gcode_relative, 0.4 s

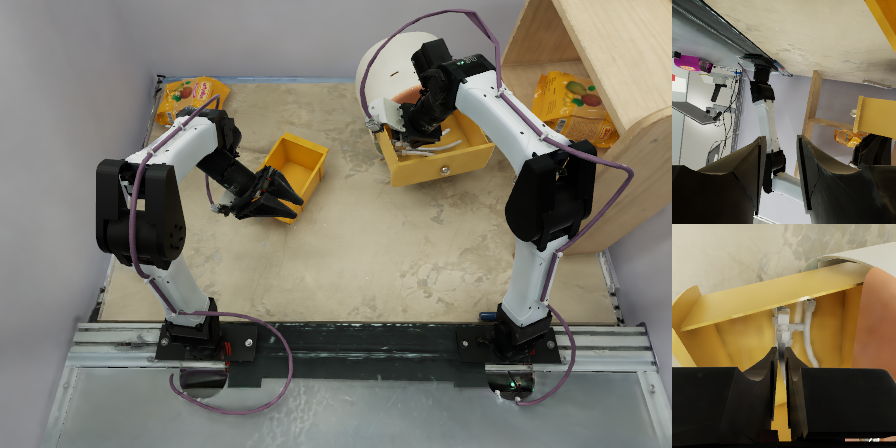R 406 -124 155, 18 37 -91, 97 10 23, 7. L 233 130 166, -31 -69 -65, 95 -26 -18, 33. Camera -168 31 879, 46 1 -89, 1 -100 -1

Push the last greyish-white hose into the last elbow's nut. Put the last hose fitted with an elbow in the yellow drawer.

T1 G91 G1 X1.8 Y-0.6 Z-8.0 A-0.4 B1.2 C-0.1 S0.0
T2 G91 G1 X0.0 Y0.8 Z-0.2
